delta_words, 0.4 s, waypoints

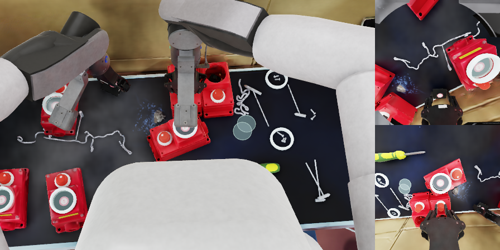R -4 930 466, 0 100 -1, -100 0 4, 21. L -174 972 513, 9 98 19, -89 -1 46, 45. Camera 991, 0 92 39, 100 0 0

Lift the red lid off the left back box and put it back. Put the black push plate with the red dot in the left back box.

R right 2 up 54 tipaway 0 close 14 L right 4 up 58 near 4 tipaway 0 close 9
